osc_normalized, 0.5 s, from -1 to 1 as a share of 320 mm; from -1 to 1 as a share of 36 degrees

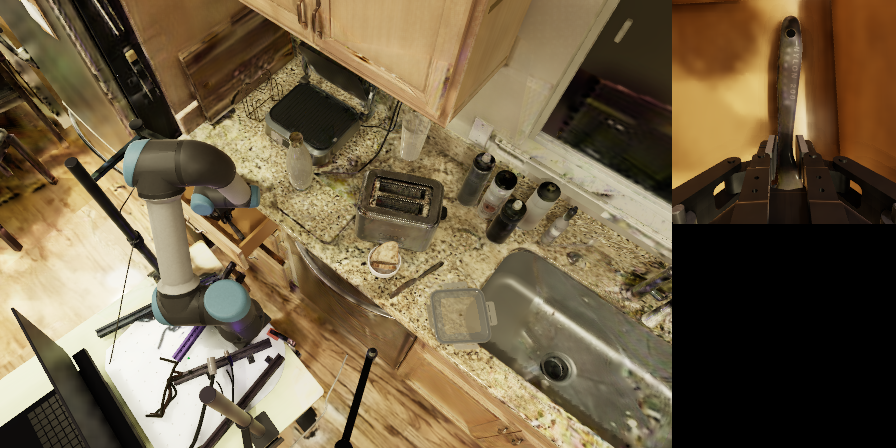R 256 378 -138, -9 -14 -99, -99 8 8, 17. Camera -110 -497 1435, 35 30 -89, 65 -76 0

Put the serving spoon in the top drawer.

[0.000, 0.000, -0.001, 0.000, 0.000, 0.000, 0.28]
